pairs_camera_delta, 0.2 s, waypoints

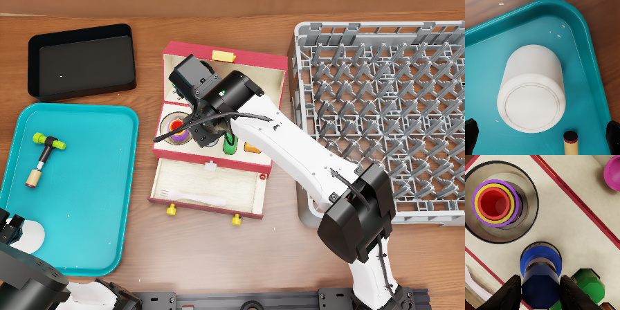R -52 -60 815, -19 8 98, 81 -55 20, 24. L -471 142 780, -6 37 93, -92 -39 9, 87. Camera 907, 1 -33 -94

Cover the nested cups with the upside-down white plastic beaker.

R: position x=+1 y=+4 z=+8 rotation rx=-0.3 ry=+0.2 rz=+0.1 grip=-4 | L: position x=+7 y=+11 z=+20 rotation rx=-2.4 ry=+2.1 rz=-0.2 grip=+1
